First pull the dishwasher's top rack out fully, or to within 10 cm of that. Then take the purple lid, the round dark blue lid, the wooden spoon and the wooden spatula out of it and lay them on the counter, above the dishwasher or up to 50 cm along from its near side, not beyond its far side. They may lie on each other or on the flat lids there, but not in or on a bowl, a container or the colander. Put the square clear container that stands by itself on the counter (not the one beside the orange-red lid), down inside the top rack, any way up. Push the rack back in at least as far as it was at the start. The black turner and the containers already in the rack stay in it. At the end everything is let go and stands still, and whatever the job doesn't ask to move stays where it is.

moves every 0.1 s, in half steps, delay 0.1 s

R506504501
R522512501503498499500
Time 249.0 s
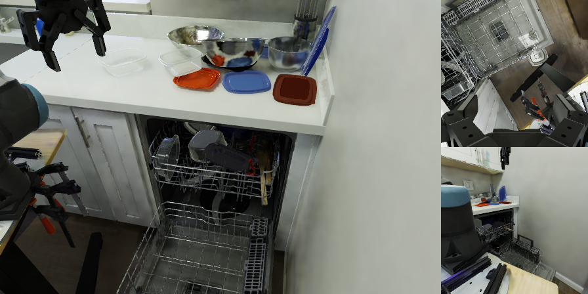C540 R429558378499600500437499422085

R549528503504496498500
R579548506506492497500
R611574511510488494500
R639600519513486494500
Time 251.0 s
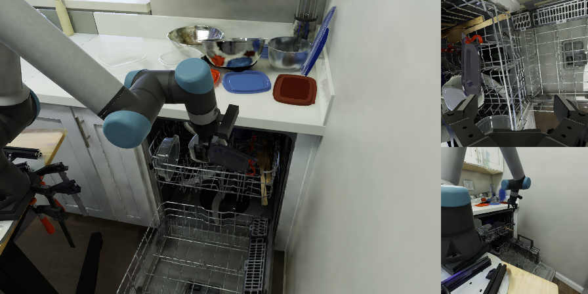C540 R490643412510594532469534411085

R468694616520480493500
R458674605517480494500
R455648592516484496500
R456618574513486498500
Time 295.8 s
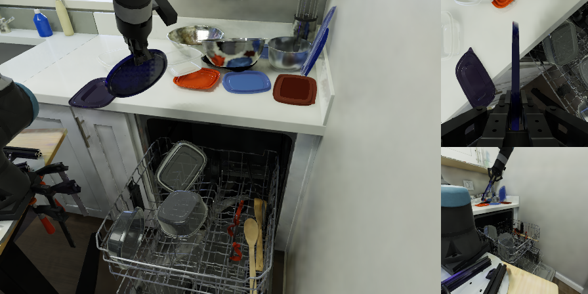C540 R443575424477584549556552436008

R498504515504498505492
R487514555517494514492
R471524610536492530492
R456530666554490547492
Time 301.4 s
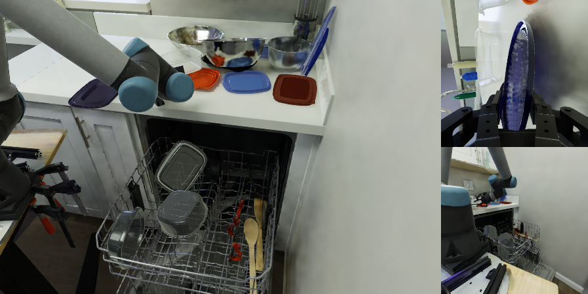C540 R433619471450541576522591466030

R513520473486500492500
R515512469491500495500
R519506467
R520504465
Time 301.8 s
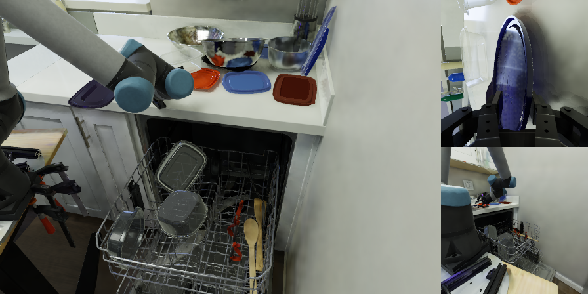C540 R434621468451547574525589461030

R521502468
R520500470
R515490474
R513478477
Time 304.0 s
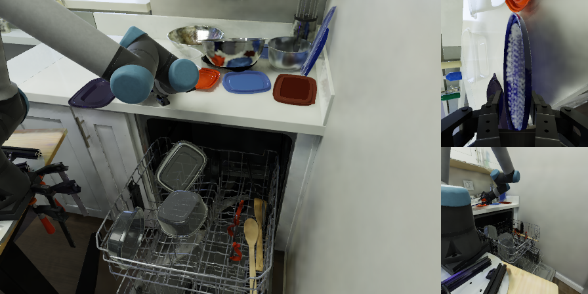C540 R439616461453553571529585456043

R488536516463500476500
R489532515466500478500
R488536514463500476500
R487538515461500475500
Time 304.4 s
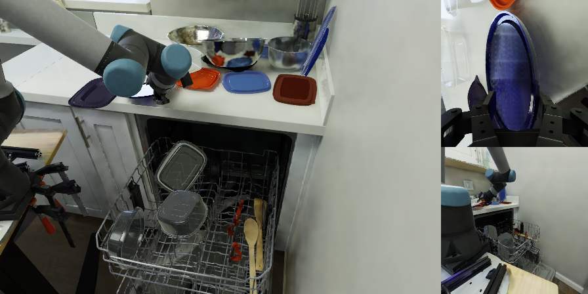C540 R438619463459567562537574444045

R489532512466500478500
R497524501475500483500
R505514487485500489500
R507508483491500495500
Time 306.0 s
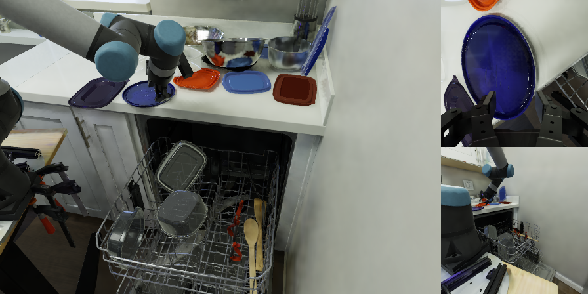C540 R442616457466579551543561434045

R502490497
R501496498
hold
hold
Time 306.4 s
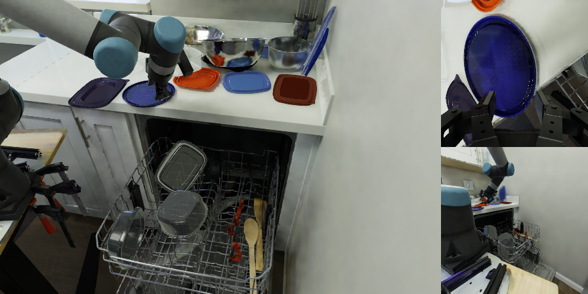C540 R442615456466579551543562434045

hold
R521498480497498494500
R576492424489490480500
R644482341474480460500
R703466250459470447500
R675470278464474454500
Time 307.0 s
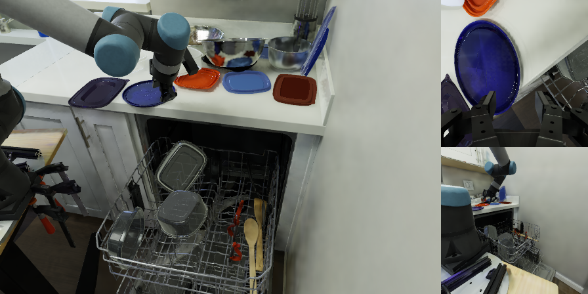C540 R453613445472585544553552433045

R627476331470480467500
R630464298465478468500
R628454272460478470500
R606460307466482476500
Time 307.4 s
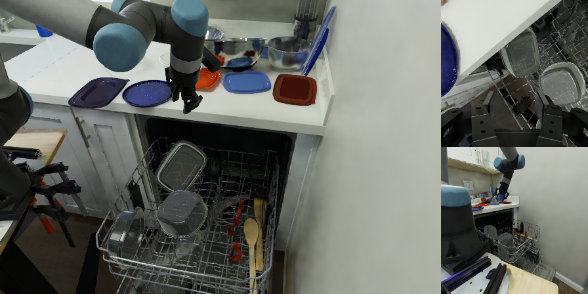C540 R471609420484594529567532433045

R588462327469484482500
R554476386479490488500
R531486430487494495500
R516496463492496498500
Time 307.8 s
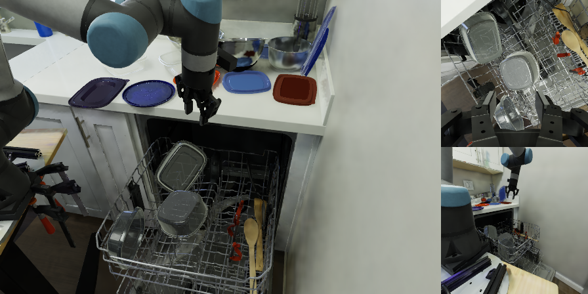C540 R481604400490598516573518434045

R508500482
R505502491
R502504497
R501504498
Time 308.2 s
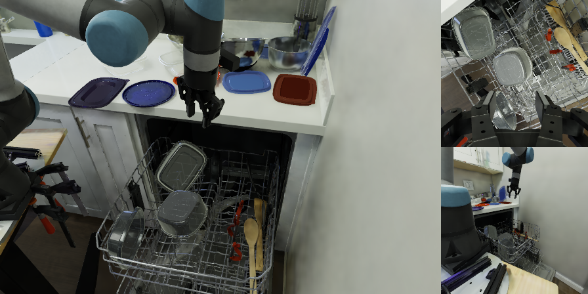C540 R482604398490598514574517434045

hold
hold
R509512496501498498500
R532540481500492496500
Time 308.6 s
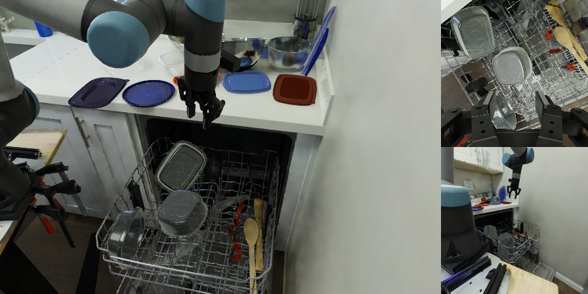C540 R482605398490598514574517435045

R563584458498484492500
R598638429495474488500
R623692402491466483500
R602662415493470484500
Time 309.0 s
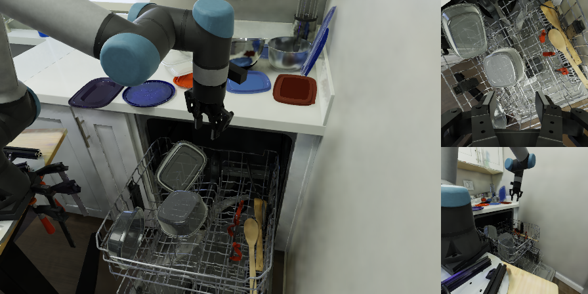C540 R491616392492599512579514440045

R606698399491466483500
R602728386489460482500
R579688407490468485500
R573718392487462486500
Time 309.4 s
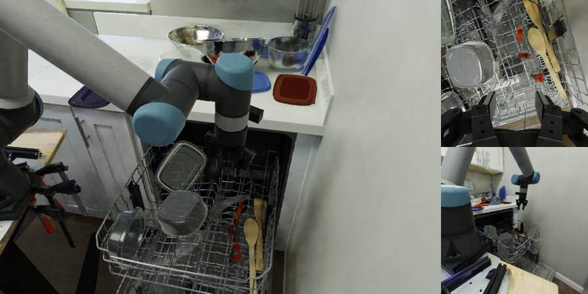C540 R504641379498600508588506452045

R560734387486460485500
R543688409488468489500
R530700407485466489500
R517694413487468490500
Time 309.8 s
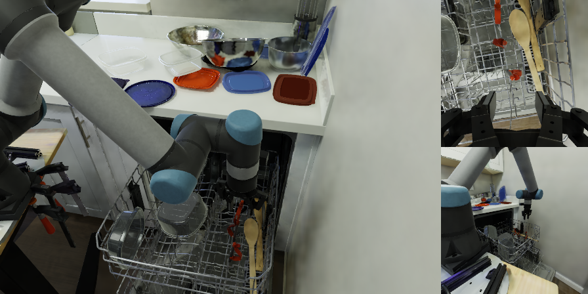C540 R511669366503600502595498467045

R509682420487470490500
R502648436490476494500
R500600456491484495500
R499558474495490497500
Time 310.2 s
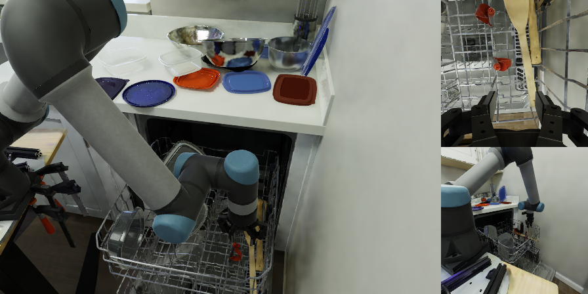C540 R511686358505600498597494477045

R498530487
R500514493
R499506497
hold
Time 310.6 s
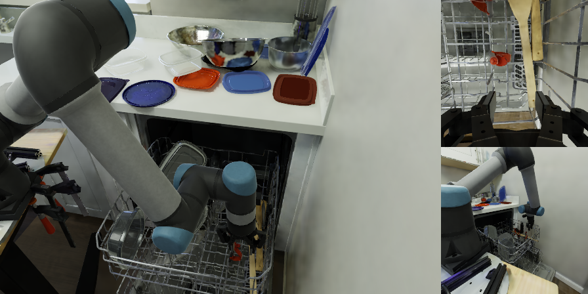C540 R511690357506600497598493480045

hold
hold
hold
hold
R499512502500500500460
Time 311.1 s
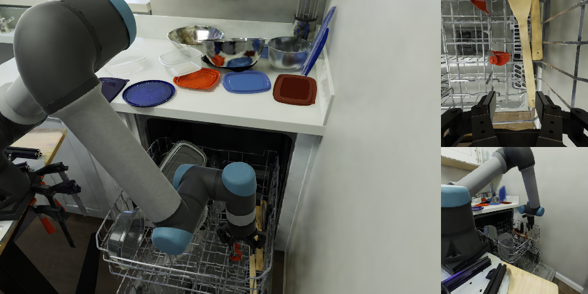C540 R511690357506600497598493480045

R500522500500500500460
R502534501500500500460
R502542501
R503546499500500500470
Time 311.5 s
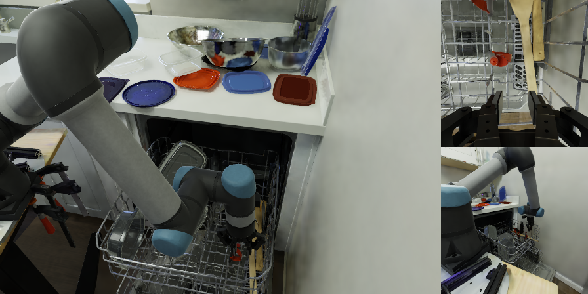C540 R511693357506600497598493480015

R503548499498500499485
R504544500498500499495
R505544499497500501495
R505544499
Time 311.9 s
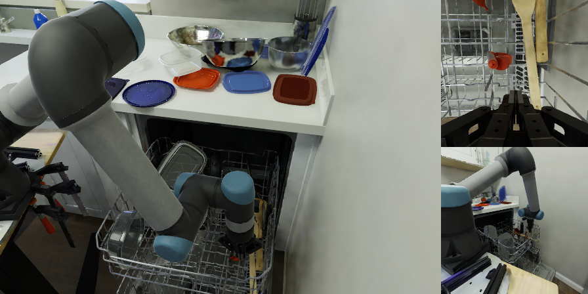C540 R511699357506600496598493480001

R504546500
R504546500
R504548500
R504548500
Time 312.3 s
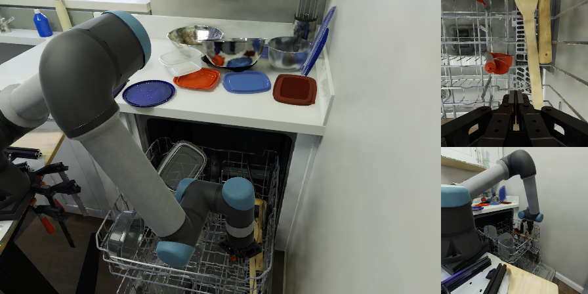C540 R511705356506600496598494480001

R506544501
R507542500
R510538499498498499499
R510536499
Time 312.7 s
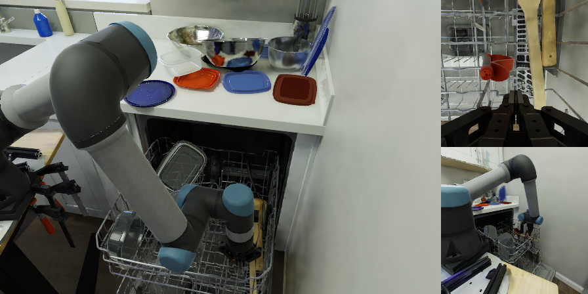C540 R511710356506600496598494480001

R511534497
R510526499
R512520500498498499499
R514516499
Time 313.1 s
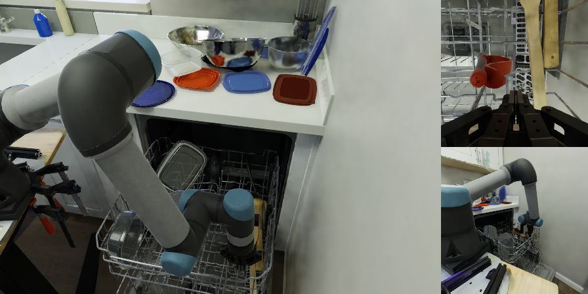C540 R512714356506600495598493481001

R517516498499496497499
R520514498
R520514498
R520514498501496498499
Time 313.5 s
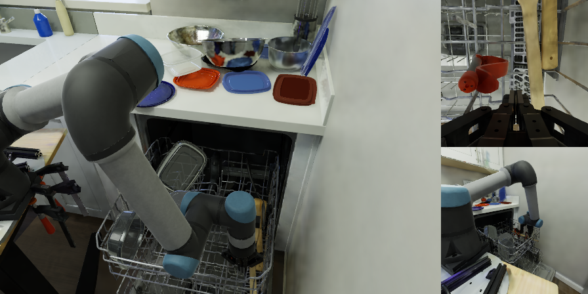C540 R513716355506600495598493482001

R517510498
R517510498
R514510499501498498499
R513510498
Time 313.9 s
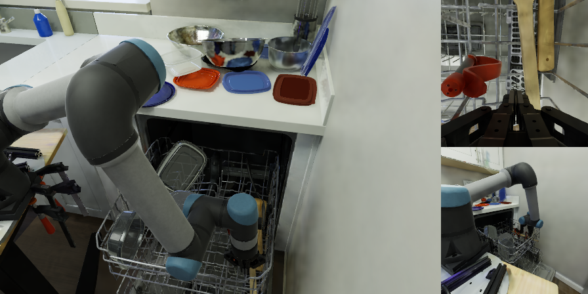C540 R515717355507600495598492483001

R513510498
R513508498501498498499
R513508498
R513506498
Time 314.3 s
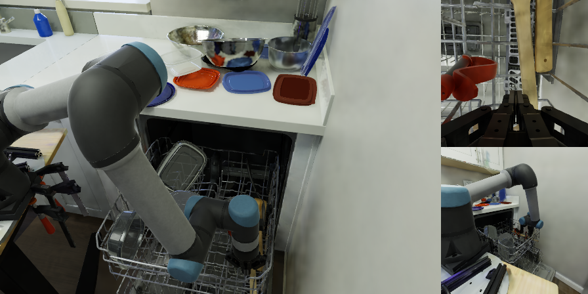C540 R516718355507600495598492483001

R513506498501498498499
R511506497
R510506499
R510506499
